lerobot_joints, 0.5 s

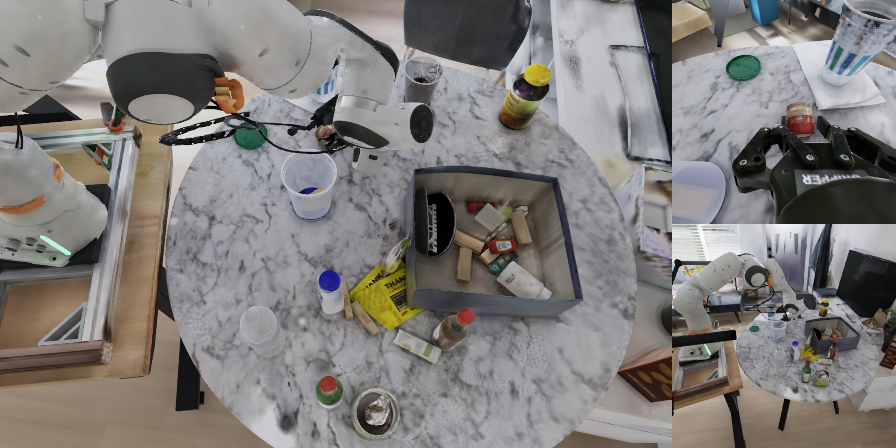R joints -4 57 18 -90 25 120 41, 529 248 26, -46 53 -71, 76 65 -1, 58. Camera 489 -434 880, 4 45 -89, 100 -7 0
{"j1.pos": -3.6, "j2.pos": 57.4, "j3.pos": 17.6, "j4.pos": -90.0, "j5.pos": 25.2, "j6.pos": 119.7, "j7.pos": 40.6, "grip.pos": 65}

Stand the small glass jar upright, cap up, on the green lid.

{"j1.pos": -3.5, "j2.pos": 57.0, "j3.pos": 17.6, "j4.pos": -90.4, "j5.pos": 25.2, "j6.pos": 120.2, "j7.pos": 40.5, "grip.pos": 15}
